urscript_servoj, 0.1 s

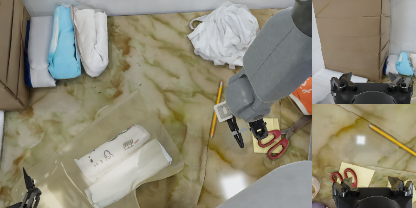R joints 63 60 -159 124 77 -28 4, 254 -408 66, -3 -31 -95, 98 -21 3, 88. L joints 97 -74 -34 -130 -10 18 1, 420 214 206, 96 -14 -25, -15 -99 -2, 89. Camera 119 -5 1056, 30 -18 -94, -52 -85 0
servoj([1.0992, 1.0471, -2.7686, 2.1569, 1.3449, -0.4876, 0.0693]) # right
rq_move(3) # right
servoj([1.6991, -1.2933, -0.5957, -2.2685, -0.1802, 0.3168, 0.0260]) # left
rq_move(0) # left

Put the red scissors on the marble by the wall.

servoj([1.0352, 1.0706, -2.7858, 2.2098, 1.3129, -0.5210, 0.1617]) # right
rq_move(0) # right
